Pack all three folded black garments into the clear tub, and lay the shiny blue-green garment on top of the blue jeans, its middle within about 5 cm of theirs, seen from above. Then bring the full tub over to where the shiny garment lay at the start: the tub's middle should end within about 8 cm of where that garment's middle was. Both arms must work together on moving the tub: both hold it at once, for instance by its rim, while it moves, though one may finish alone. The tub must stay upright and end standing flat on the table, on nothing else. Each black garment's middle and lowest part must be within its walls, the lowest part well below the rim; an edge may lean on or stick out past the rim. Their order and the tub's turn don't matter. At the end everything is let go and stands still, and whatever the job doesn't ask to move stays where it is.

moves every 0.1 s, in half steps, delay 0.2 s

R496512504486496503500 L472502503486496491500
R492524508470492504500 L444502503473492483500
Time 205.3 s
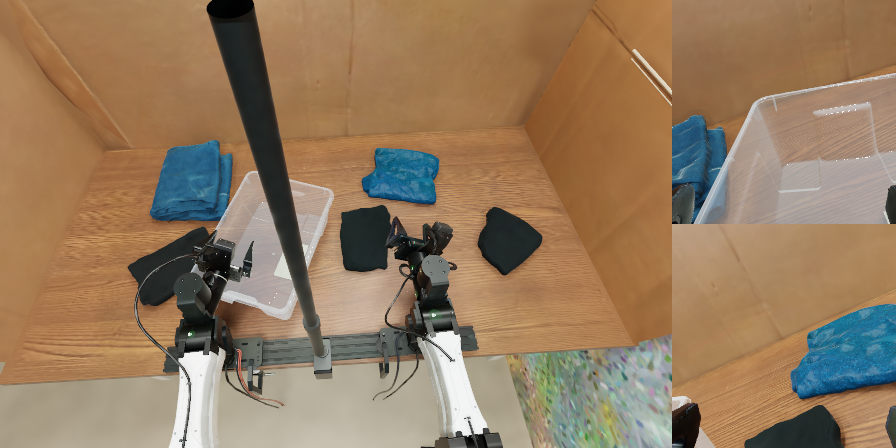C558 R546682369490506599589545506092 L434683358519506598596521480092

R488526509460488508500 L434496501463494476500
R484498509465486510500 L448476495469504472500
R479486511469484512500 L456472490473510473500
R477490513469482512500 L459474488475512475500
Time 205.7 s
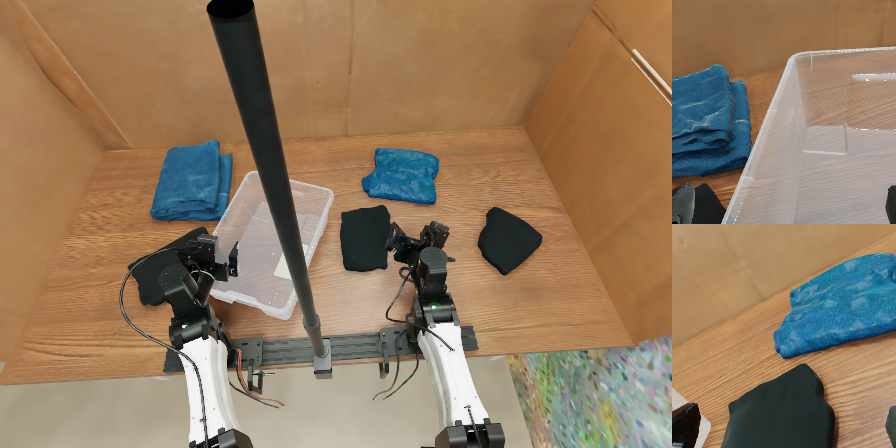C558 R545692370487530595588547497092 L419688358507527596599505491092

R477492515467482512500 L457474486477512479500
R477494515467482512500 L453472488479512485500
R477492517469482512500 L444476489481510489500
R477492519469482512500 L436478491480508491500
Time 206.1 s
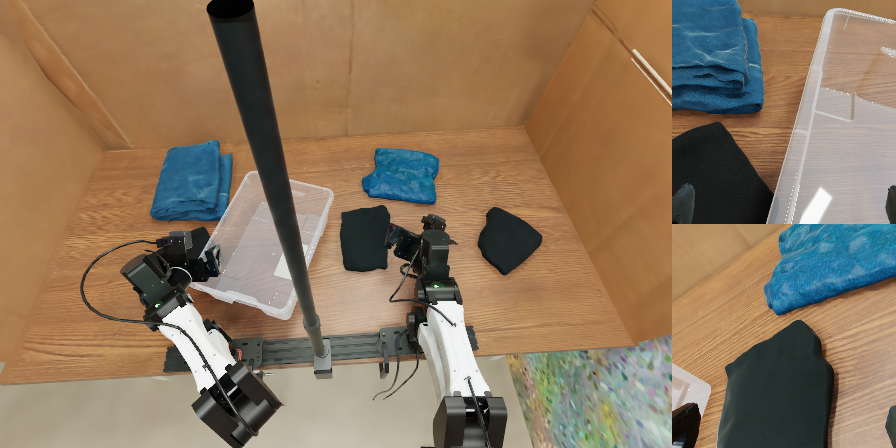C558 R543697370480550585586550491092 L411690354511546588598483497092

R477492521469482512500 L430486492480506493500
R479490523469482510500 L422492494478504493500
R481492525471482511500 L418500494476502493500
R481492527472482509500 L412510492472500493500
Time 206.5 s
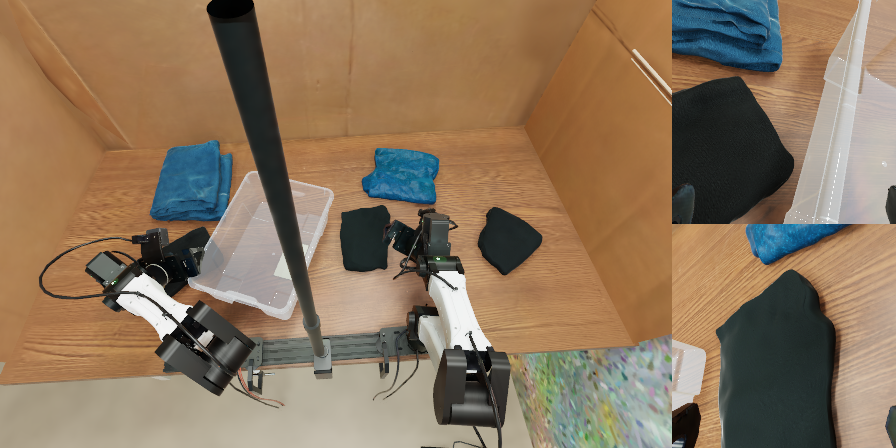C558 R540703371470571564583552481092 L400692350520562576593464505092

R483494527472480509500 L410516491470498494500
R482494529474480509500 L410522489468496492500
R482496529473480511500 L411528487466496490500
R482498529473482511500 L411530487465494488500
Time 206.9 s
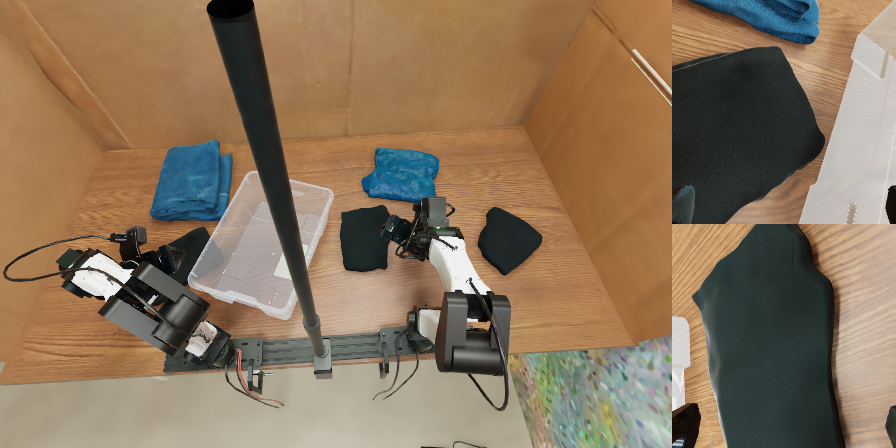C558 R538708371463583542582550472092 L387696349526572564588456514092

R484500531471482513500 L411534487465494486500
R484504533471482513500 L413536486463492486500
R488494531488486509500 L436524489474494493500
R492486530502490506500 L442522489474492491500
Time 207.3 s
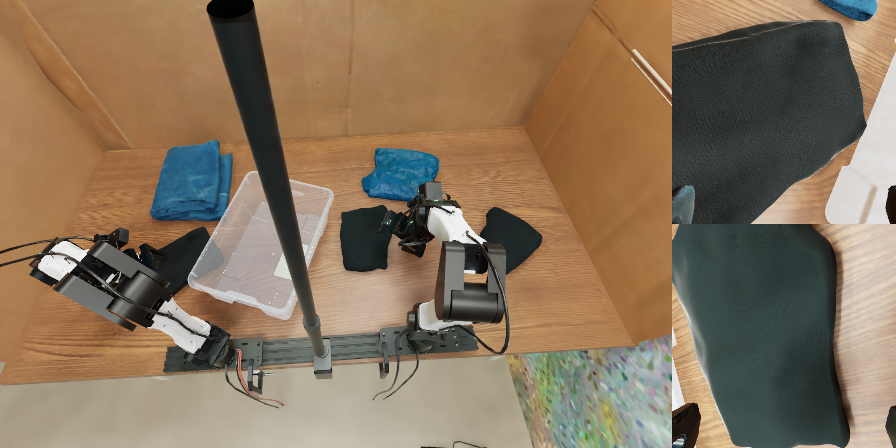C558 R536712372456588517581547465092 L375702347533581549583450526092

R495478526510494505500 L444518489477492489500
R497480522510494505500 L438522491477490489500
R497482520508494504500 L456518492482492493500
R497482518508496504500 L464514494486494495500
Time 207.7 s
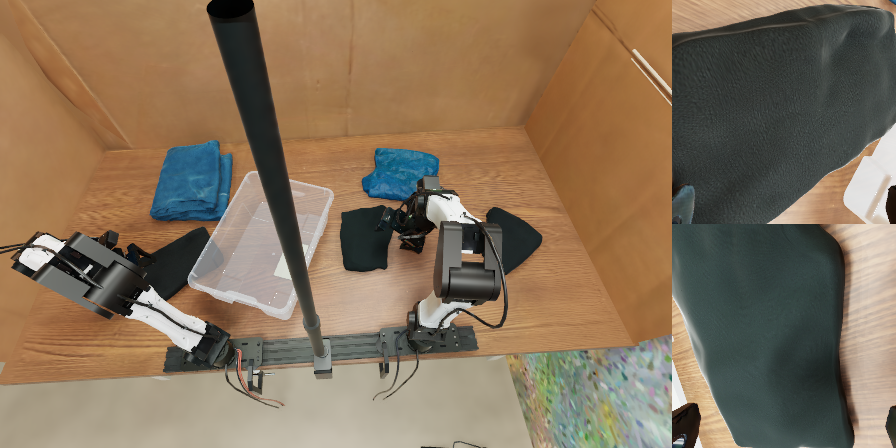C558 R535712373455588514582547466092 L367705345538584538578449536092

R497486516506496502500 L466510496486494495500
R500492508 L464512498488494493500
R500496506 L468512496488494493500
L470512496490494495500
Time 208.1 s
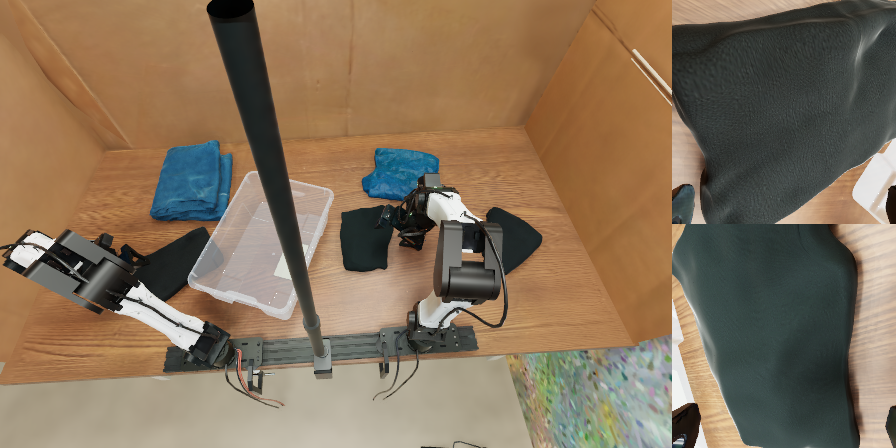C558 R535710375453587515582549469092 L363707344540586532576449541092

L470510496490494495500
L472510497490494495500
L472512497492494496500
L478510497494494498500
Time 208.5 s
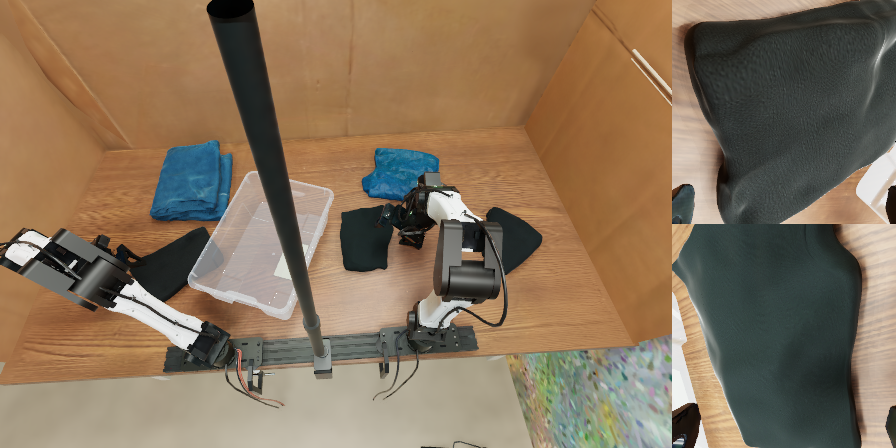C558 R535710376453587516582549470092 L361708344542586528574449544092

L484506499
L488502499
L488502501
L488502501
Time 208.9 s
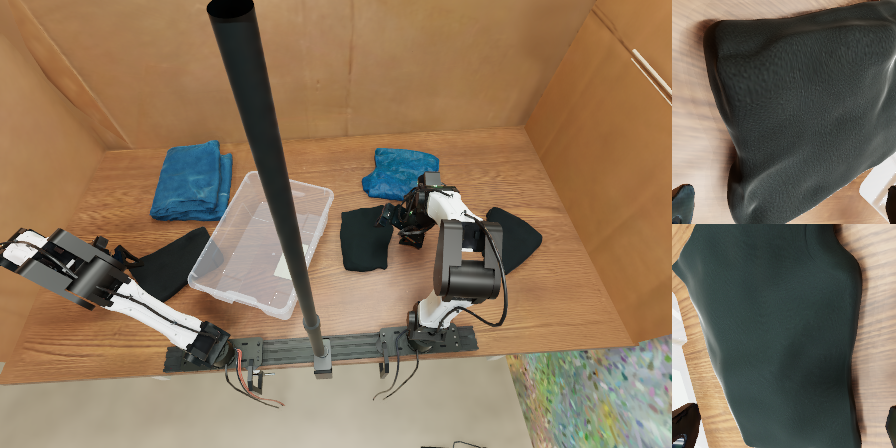C558 R535710376453587516582549470092 L359710343543586526573450547092

L488502501
L492502502
L496502500
hold
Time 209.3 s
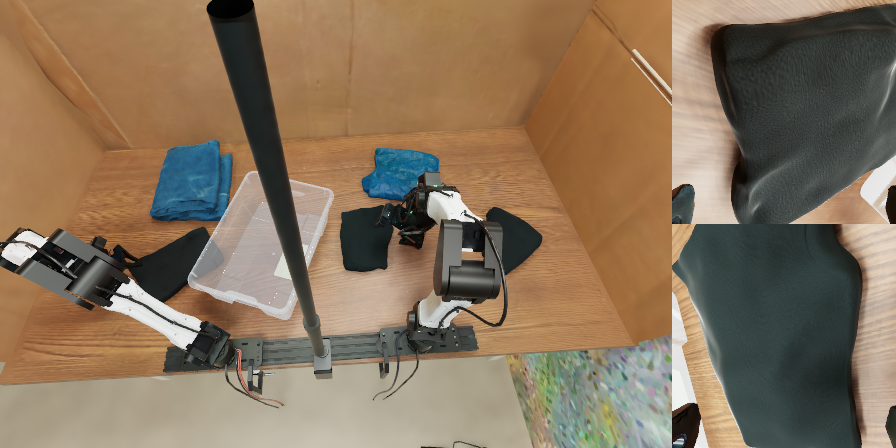C558 R535710376453587516582549470092 L358710343543587526572450548092

hold
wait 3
R496522504 L512520507
R490544505 L521540511
R488558503 L532556510
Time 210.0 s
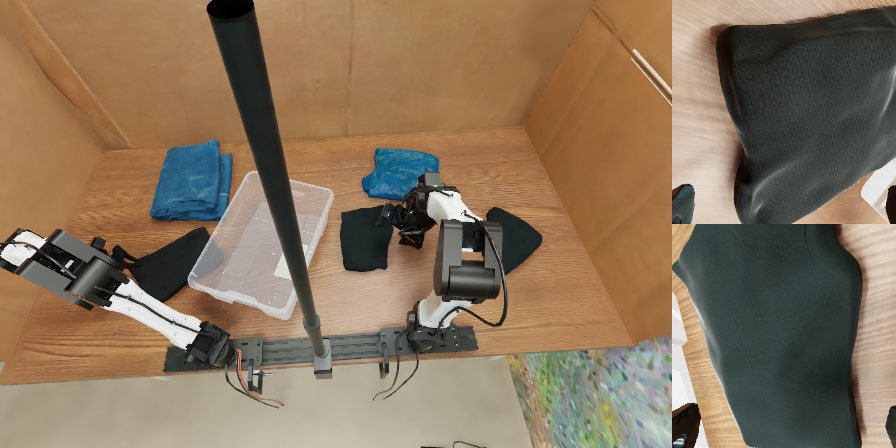C558 R535710376453587516582549470092 L358710343543587526572450548092

R489564485492502500500 L540552508498502494500
R487554477490502499500 L536538510500502494500
R491546480492500500500 L530534510
R493542482494500500500 L526532507
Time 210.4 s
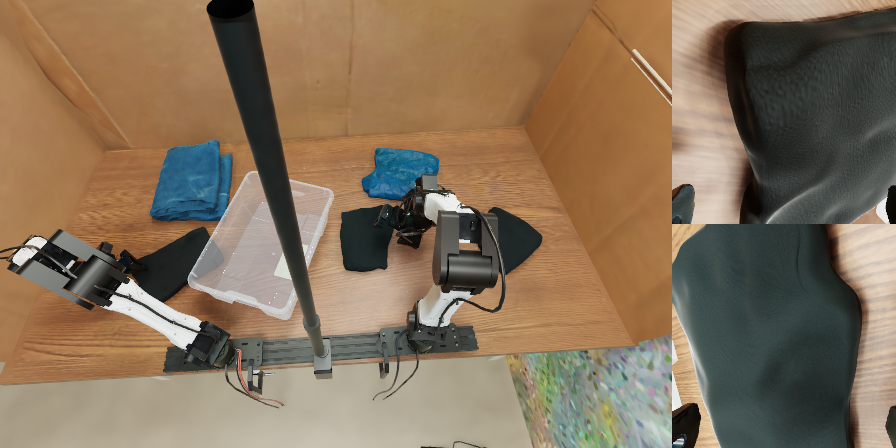C558 R534717379453587518581550470092 L360718343541587527572451549092

R493542480494500500500 L524532507500502494500
R493534476494500500500 L526524507500502494500
R493530478492500500500 L524522509500504494500
R493530480494500500500 L524522509500504496500
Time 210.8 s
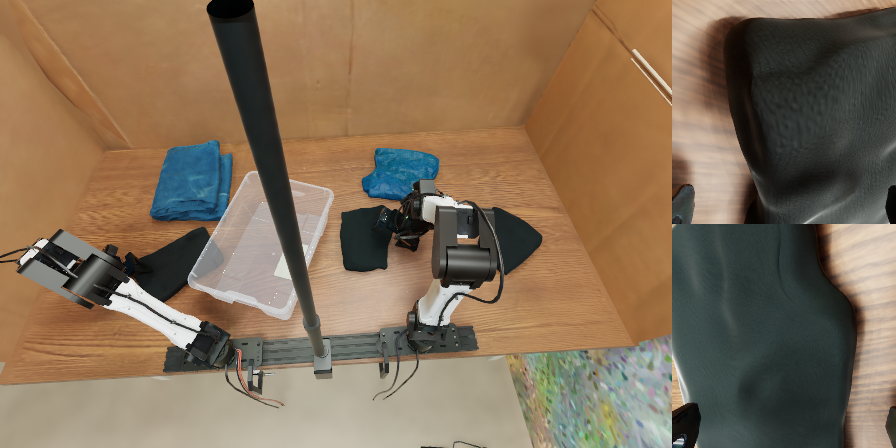C558 R534721380453586518581550470092 L360721343541587527572451550092

R493534480 L522526507
R493534478494500500500 L522528505
R493536474492498500500 L522532505502504494500
R493538472492498498500 L524530505502504494500
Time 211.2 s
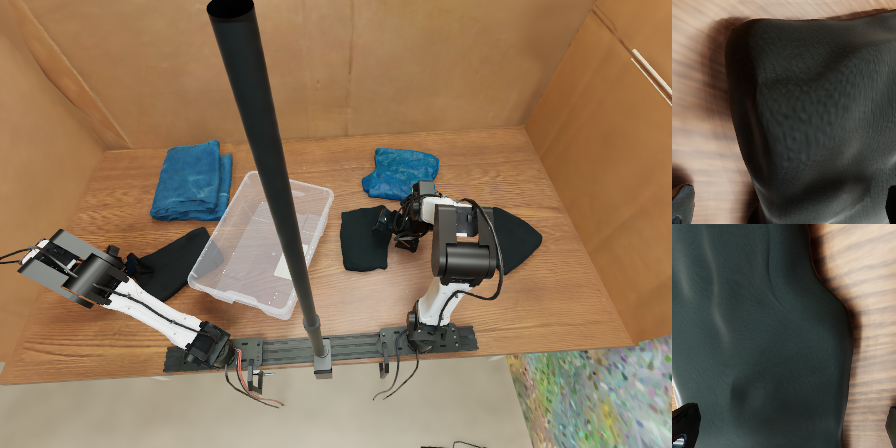C558 R534722380453586519580551469092 L360722344541587527571451550092

R494538470490498497500 L524530505502504494500
R496538468490498497500 L524530505502504496500
R496538468490496497500 L524530505502506496500
R496538466488496497500 L524530505502506494500
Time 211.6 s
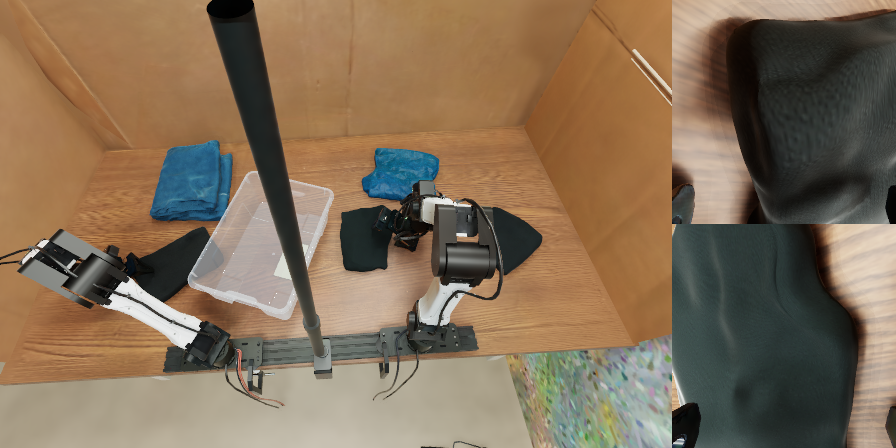C558 R534722381452586520580552470092 L360722344541587527571451551092

R496538466490496497500 L524530505502506494500
R496538468490496497500 L524530505502506494500
R496538468490496497500 L524530505502506494500
R492526468490496497484 L528518507502506494484
R488514469488496497484 L530506510502506494484
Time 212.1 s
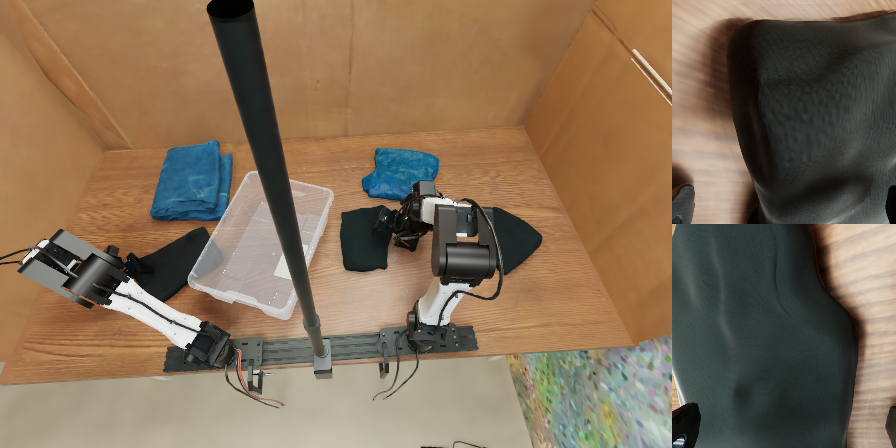C558 R534722381452586520580552470092 L360722344541587527571451551092

R483514473490498497476 L536508510500506494476
R485514483494498498484 L531510516502506496483
R489514489498500496460 L530510510500504496460
R493514490498500496460 L526510503500504498460
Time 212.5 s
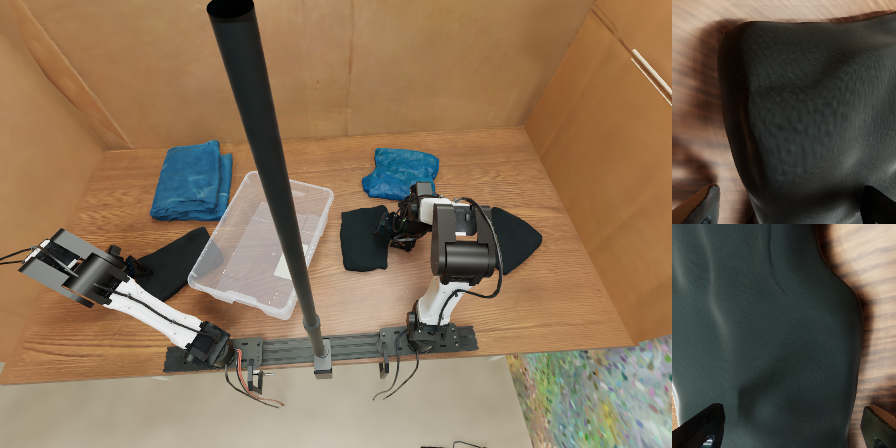C558 R532723379452586516581551469064 L361723345542587527571450550064

R495514488496500498460 L526510503500504498460
R497514486496500498474 L526508503500504498460
R497514486496500498482 L524504503498504498460
R497514486496500498482 L524504503498504496460
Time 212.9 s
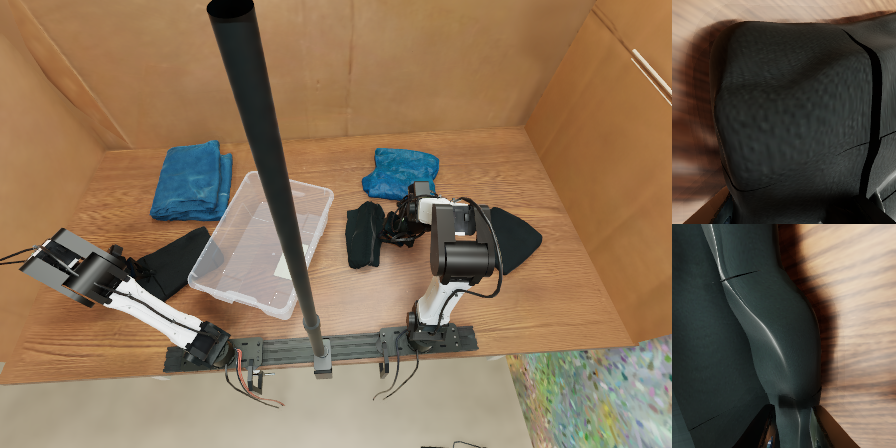C558 R532723379452586517581551469019 L362724345542586528571450550051

R499514486496500498483 L520502503
R495466484 L520456505502504500490
R491420484 L522408505
R486374495 L518366507509504512490
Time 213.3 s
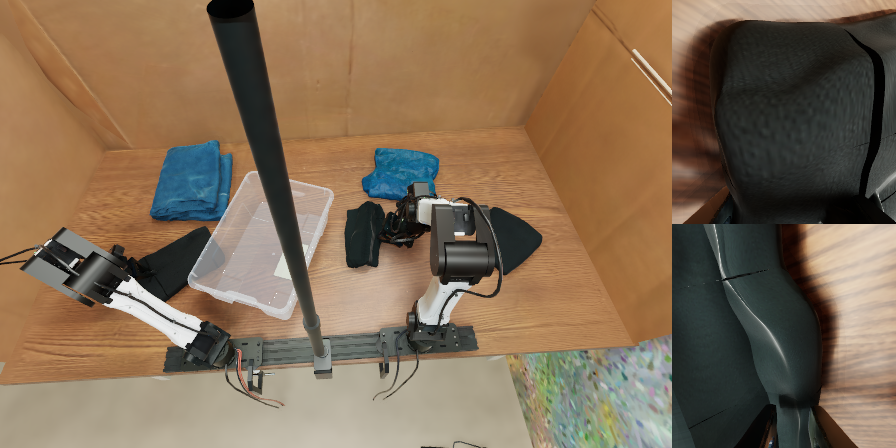C558 R531723378452586516581550469018 L363724345543586527570449550051

R484340529516500499490 L499342514521502529490
R484328539522500501490 L491334518530502538490
R484332531518502501490 L491334520534502538490
R485334523516502501490 L495338518532502534490
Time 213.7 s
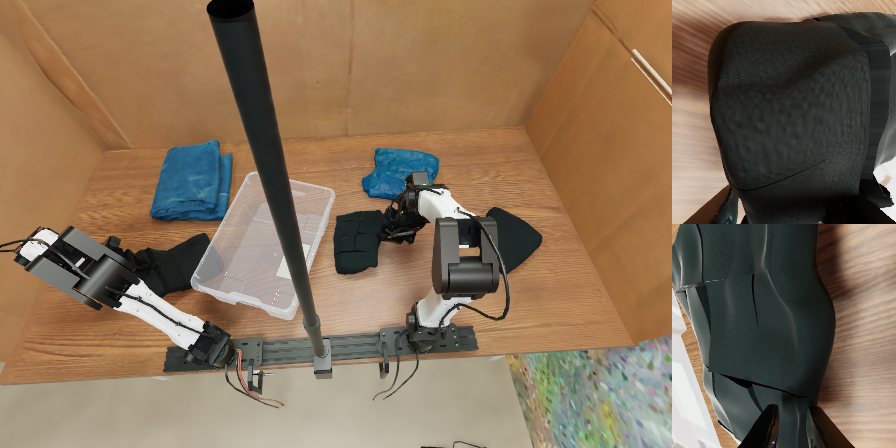C558 R529705374454588509582546466016 L367704345539587529573451548051

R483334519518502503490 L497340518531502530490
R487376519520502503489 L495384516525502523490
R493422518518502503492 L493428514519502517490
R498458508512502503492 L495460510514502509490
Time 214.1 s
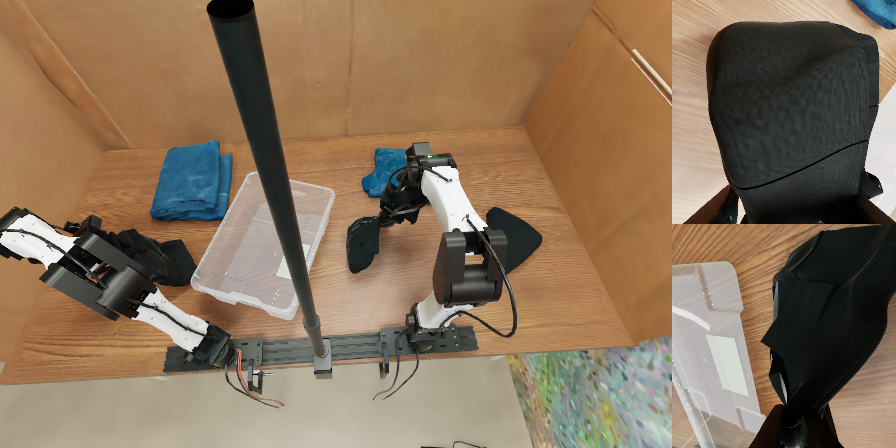C558 R526684377454588512582547467010 L368683346528588538579457543050

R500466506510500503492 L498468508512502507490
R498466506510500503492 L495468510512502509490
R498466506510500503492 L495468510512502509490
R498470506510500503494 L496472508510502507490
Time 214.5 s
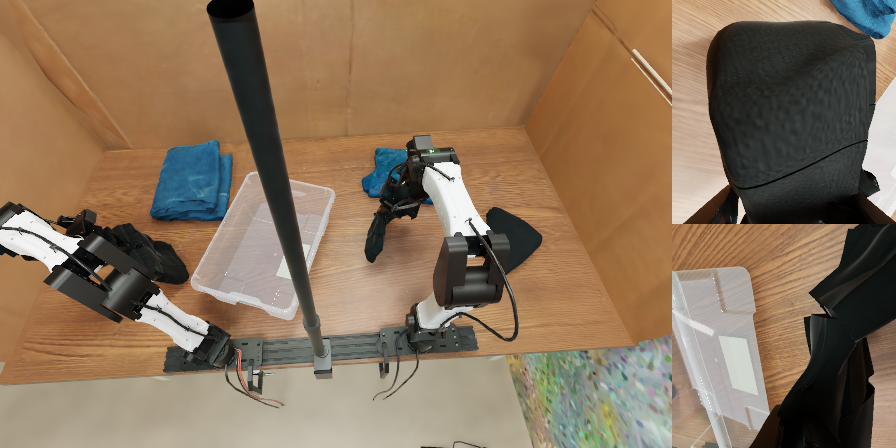C558 R527683376455588512582546466007 L368682346527588539580457542050

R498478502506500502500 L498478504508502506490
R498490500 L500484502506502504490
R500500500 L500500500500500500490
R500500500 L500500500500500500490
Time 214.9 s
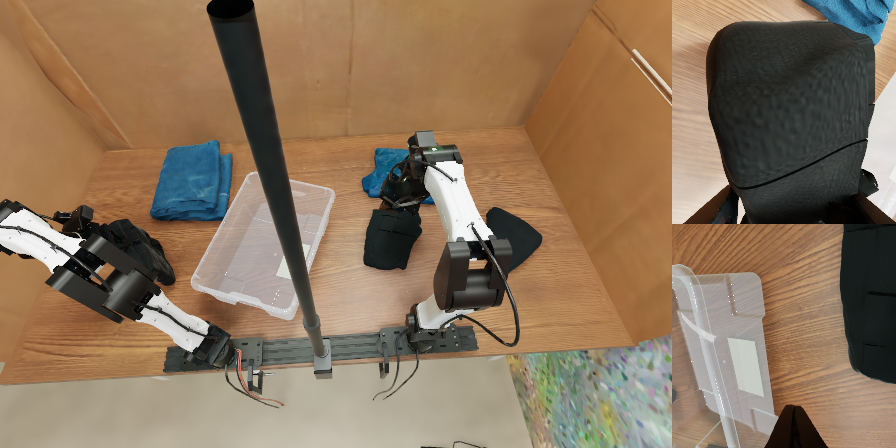C558 R526679377454588516582548468000 L367679348525587542581457540050

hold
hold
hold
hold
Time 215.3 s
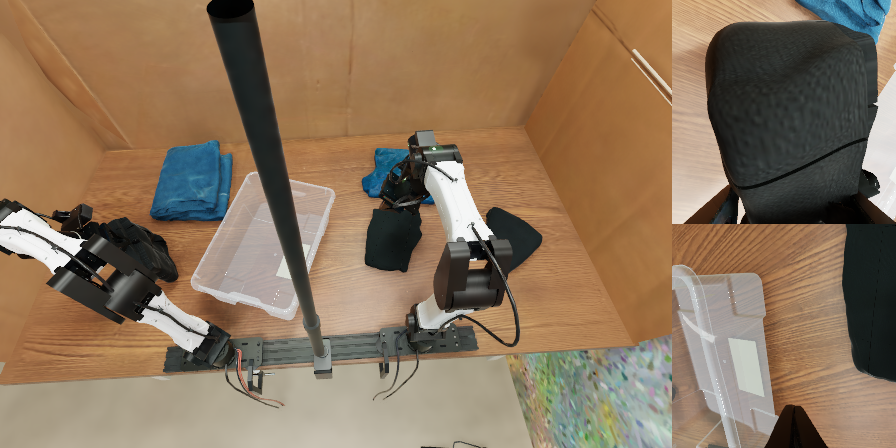C558 R526679377454588516582548468000 L367678348525587542582458539050

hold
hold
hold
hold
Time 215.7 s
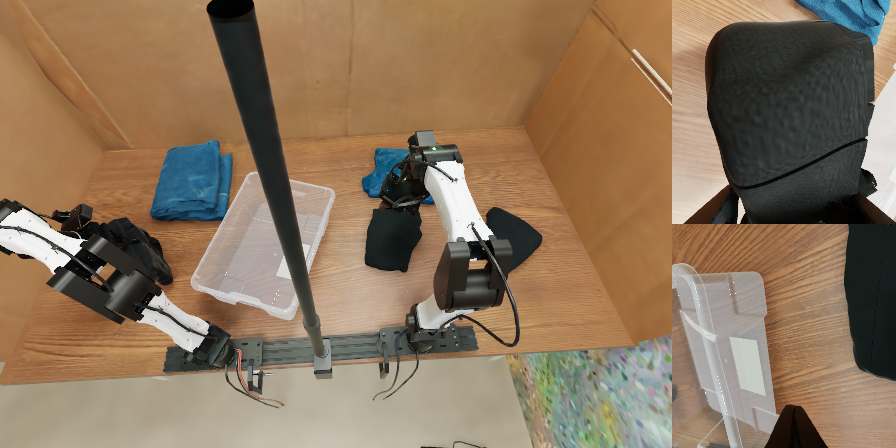C558 R526679377454587515581549468000 L367678348525587542582458539050

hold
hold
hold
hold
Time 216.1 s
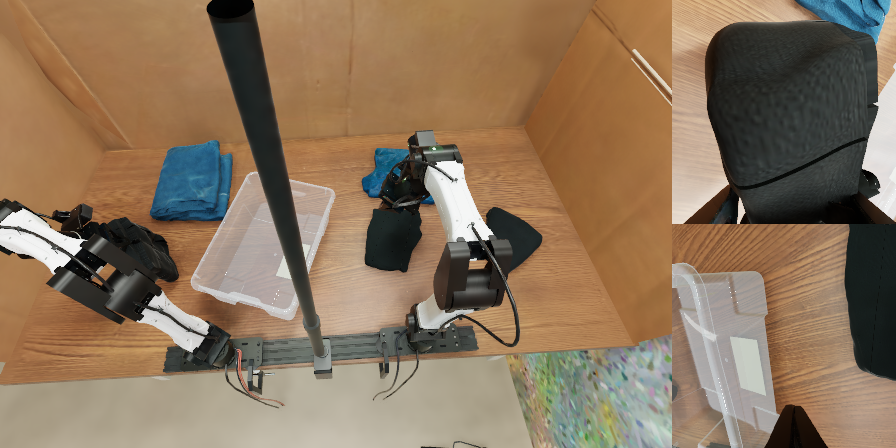C558 R526679377454587515581549468000 L367678348525587542582458539050

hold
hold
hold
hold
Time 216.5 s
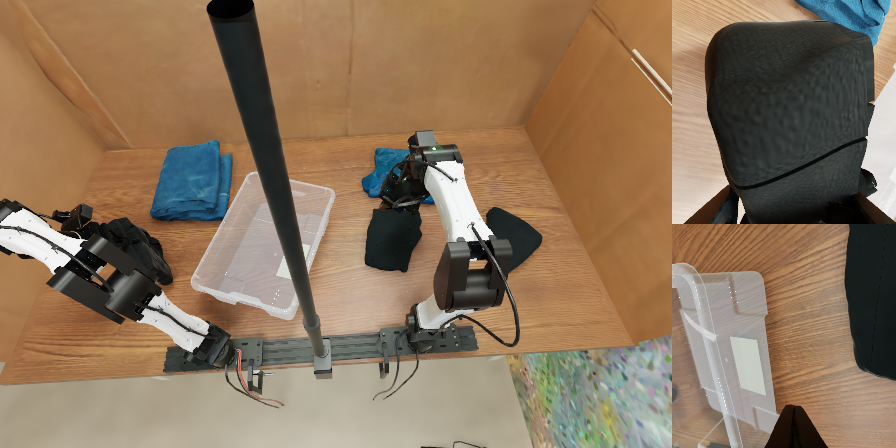C558 R526679377454587515581549468000 L367678348525587542582458539050

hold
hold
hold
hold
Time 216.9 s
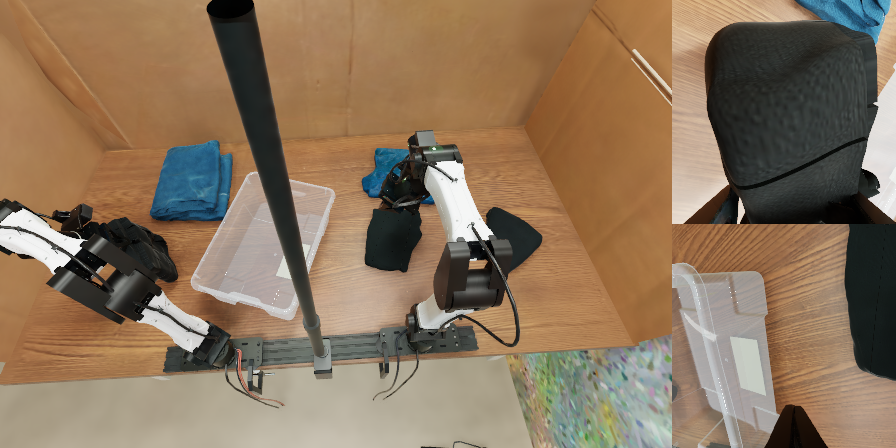C558 R526679377454587515581549468000 L367678348525587542582458539050

hold
hold
hold
hold
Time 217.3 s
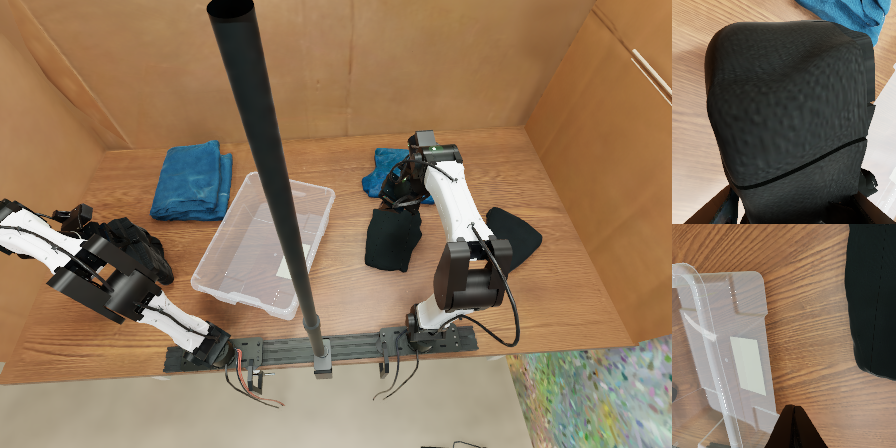C558 R526679377454587515581549468000 L367678348525587542582458539050

hold
hold
hold
hold
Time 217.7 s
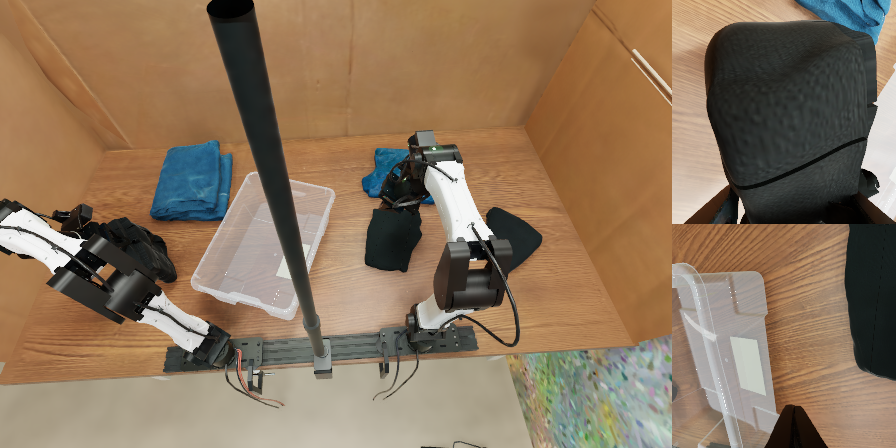C558 R526679377454587515581549468000 L367678348525587542582458539050

hold
hold
hold
hold
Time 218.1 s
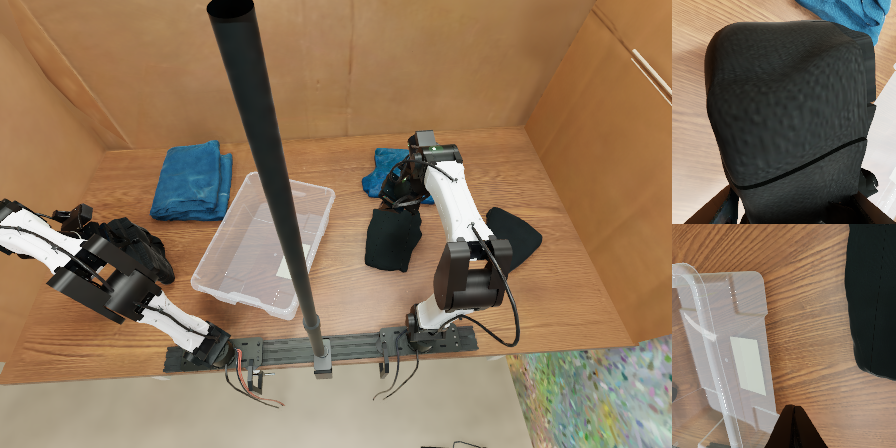C558 R526679377454587515581549468000 L367678348525587542582458539050

hold
hold
hold
hold
hold
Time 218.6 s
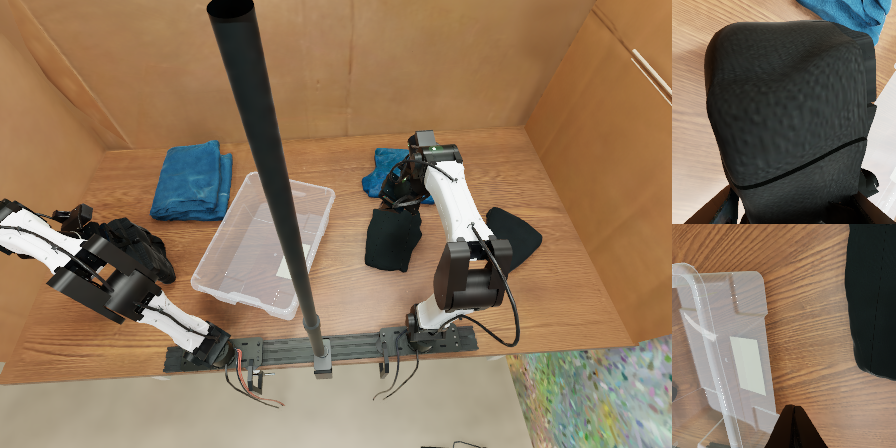C558 R526679377454587515581549468000 L367678348525587542582458539050

hold
R518518503500500498540
R538534504500500498540
R554552505500500498540
R558566499498500500540
R554572495496498500540
R552568495496496502523
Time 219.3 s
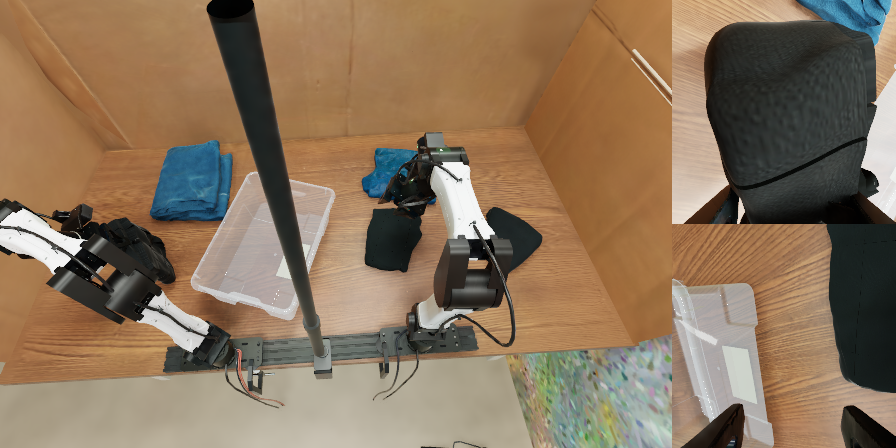C558 R532682379455587518581549468059 L367678348525587542582458539050

R552568495498496502508
R552568495
R552568493
R550566493498494502500
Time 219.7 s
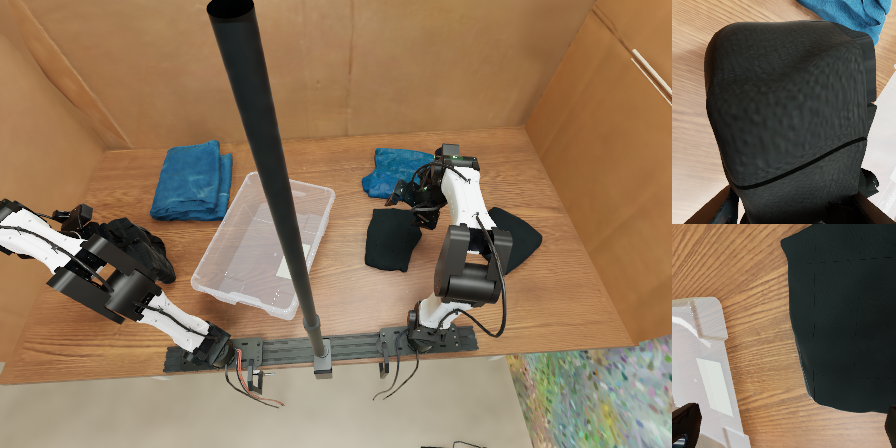C558 R543692380455588518581548467091 L367678348525587542582458539050

R532550492498494502500
R527546489
R526544491
R531548490
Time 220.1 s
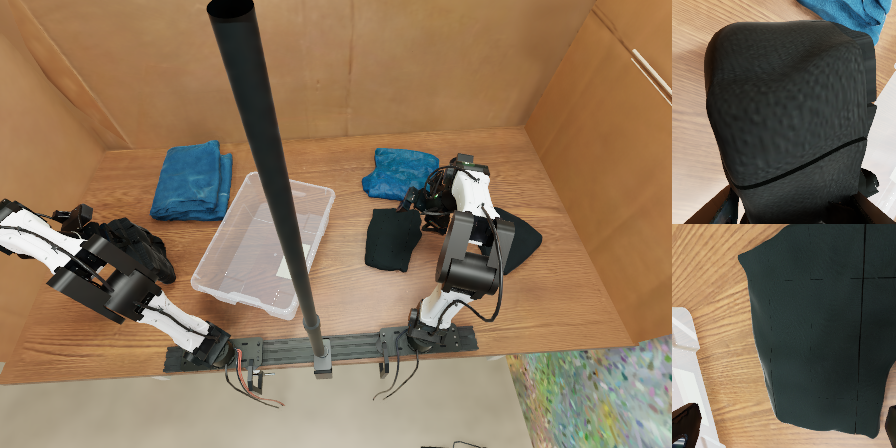C558 R550699381455588517582548469091 L367678348525587542582458539050

R519540487
R513534487
R513530489
R515532489
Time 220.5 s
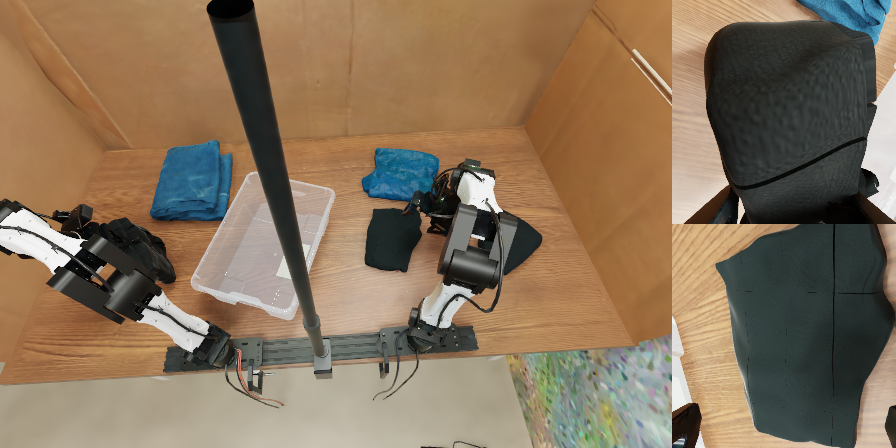C558 R554703381455588517582548470091 L367679348525587542582458539050

R513532487496502504500
R511530489
R509530486
R509532486496500504500
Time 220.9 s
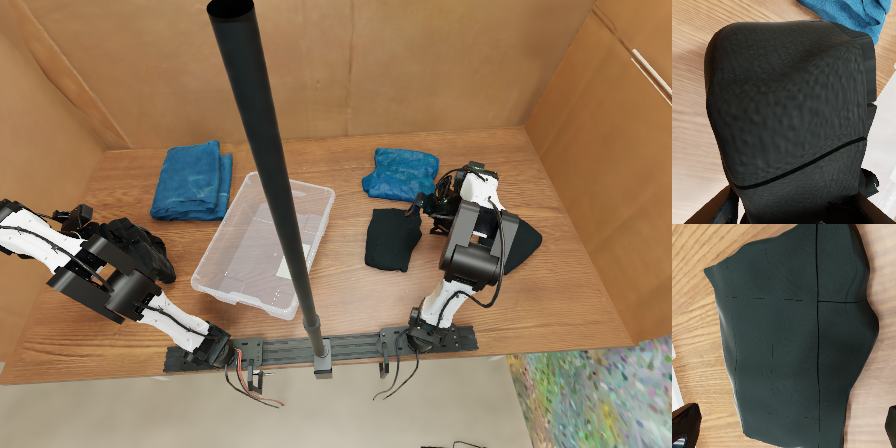C558 R557705381455588517582548470091 L367679348525587542582458539050

R507528486496500504500
R503524486
R499520486
R499518486
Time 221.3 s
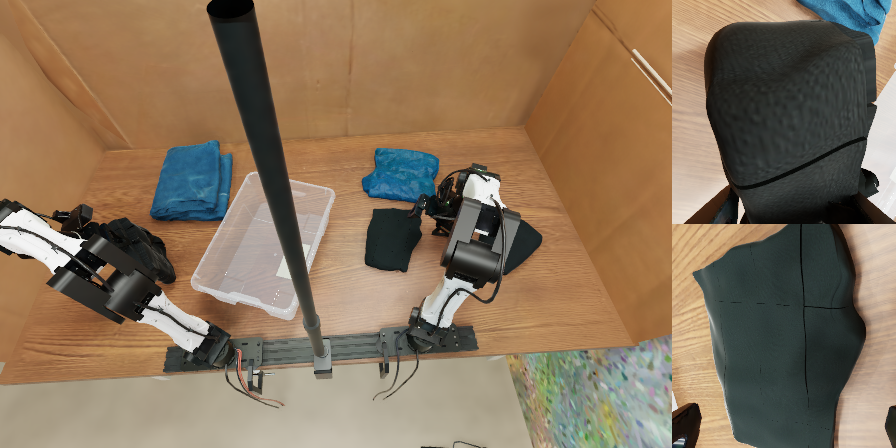C558 R559707381455588517582548470091 L367679348525587542582458539050

R499518486496502504500
R499518486496502504500
R497514490
R496508494
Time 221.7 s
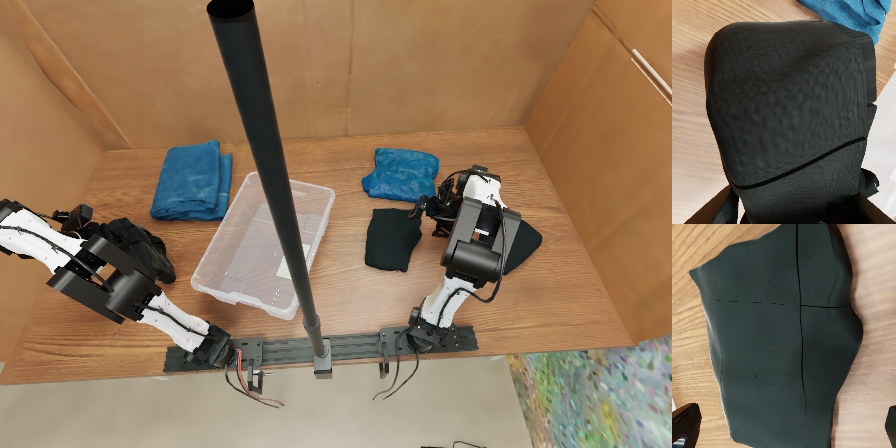C558 R559708380455588516582548469091 L367679348525587542582458539050

R498504498
hold
hold
hold
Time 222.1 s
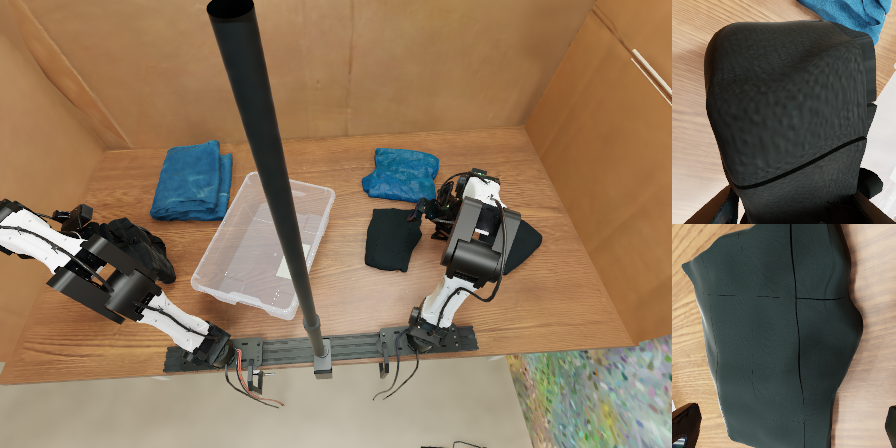C558 R558709380454587516582549469091 L367679348525587542582458539050

R500522504
R497544510
R496540504
R494538500
R494532506
R494530504
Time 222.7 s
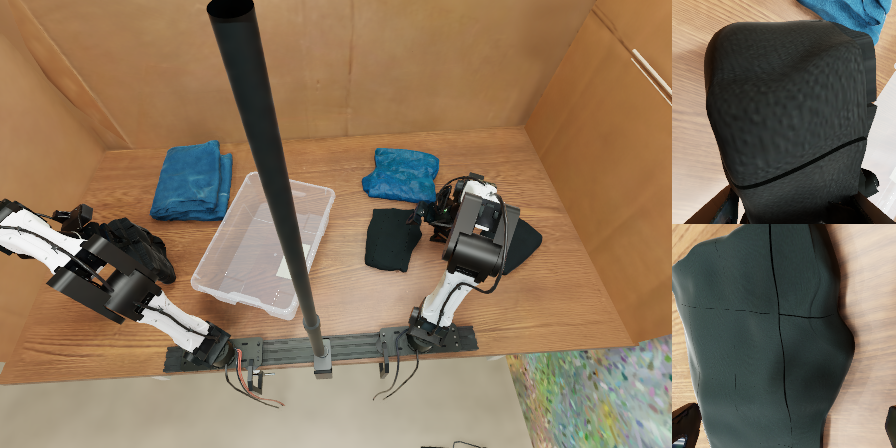C558 R559715381454587517582549469091 L367679348525587542582458539050

R492528500
R494524500
R494522500
R494516498
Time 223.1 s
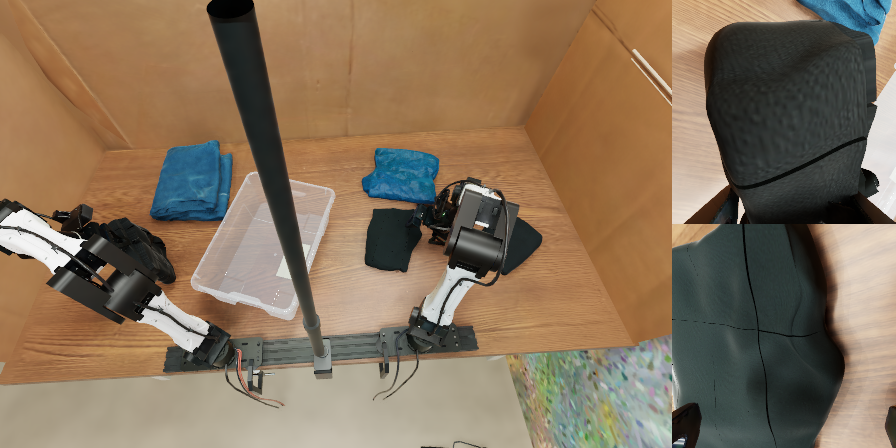C558 R559720382454587517582549470091 L367679348525587542582458539050

R490512499496502502485
R488510503498502500485
R484512503498502500476
R480512503496500502483
